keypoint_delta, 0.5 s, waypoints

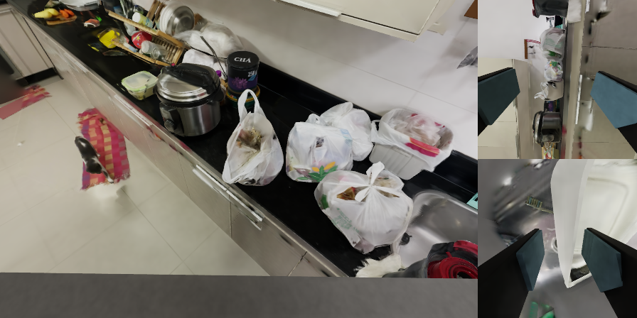R 749 840 167, 24 97 11, -35 -2 94, 40. L -156 648 77, 85 0 53, 0 100 0, 82. Base. Camera 927, 1 77 64, 100 -1 0

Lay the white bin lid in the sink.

R503398495504498515490500499 L500499500500501500501501501 B500500500
